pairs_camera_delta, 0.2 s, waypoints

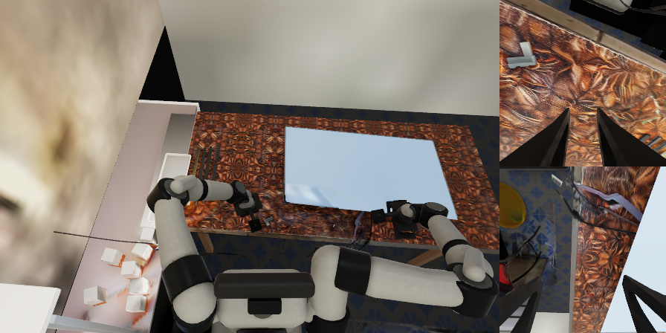R 520 212 1086, 1 51 86, -1 -86 51, 89. L -10 182 1219, -1 46 89, -95 28 -15, 29. Camera 1205, -1 -52 -86

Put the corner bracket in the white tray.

R: position x=+0 y=+0 z=+0 rotation rx=-0.1 ry=+0.0 rz=+0.0 grip=-1 | L: position x=+44 y=+8 z=+10 rotation rx=-2.0 ry=-1.5 rz=-3.3 grip=+22
